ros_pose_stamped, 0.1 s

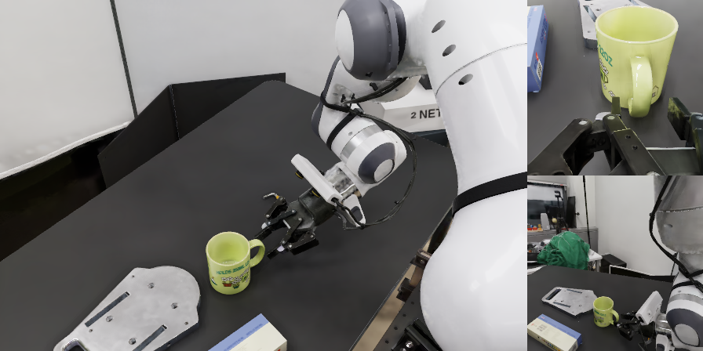R 460 -194 53, 38 82 -43, 91 -42 -2, 48. Camera 58 344 851, 45 -59 -67, -80 -60 0
pose: {position: {x: 0.4600, y: -0.1945, z: 0.0526}, orientation: {x: -0.716, y: -0.450, z: -0.446, w: 0.293}}
gripper: {position: 0.0485}

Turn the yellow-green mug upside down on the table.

pose: {position: {x: 0.4591, y: -0.1958, z: 0.0495}, orientation: {x: -0.711, y: -0.453, z: -0.453, w: 0.291}}
gripper: {position: 0.0489}
